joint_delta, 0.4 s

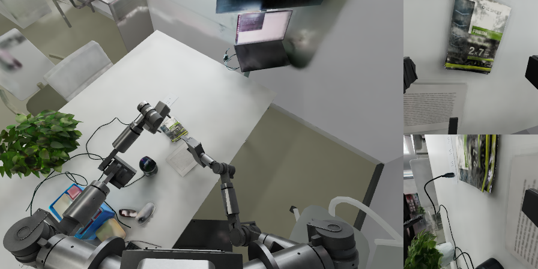R joints 121 -117 -68 -66 3 42 37, 577 54 109, 65 59 -48, -35 -33 -88, 96. L joints 22 90 -51 -51 -29 99 -103, 671 184 167, 23 -16 -96, 81 -52 28, 96. Camera 38 -46 1321, 44 1 -90, 3 -100 1

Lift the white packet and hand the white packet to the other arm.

R314551377309616541499500 L567540529503536445453501
